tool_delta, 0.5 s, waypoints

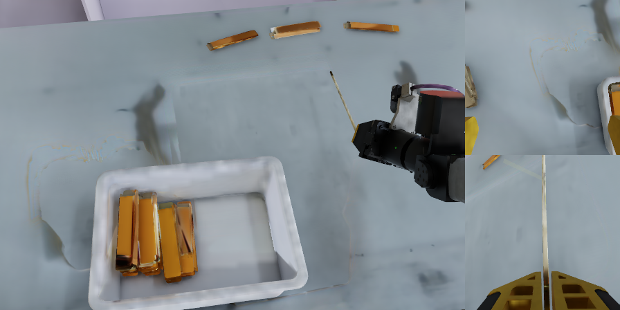R 245 608 501, -34 56 75, 89 45 7, 3. L -357 398 381, 0 88 47, 100 0 0, 93. Camera 703, 1 80 60, 100 -1 0

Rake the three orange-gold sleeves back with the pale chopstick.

R588398617554490557497 L500500500
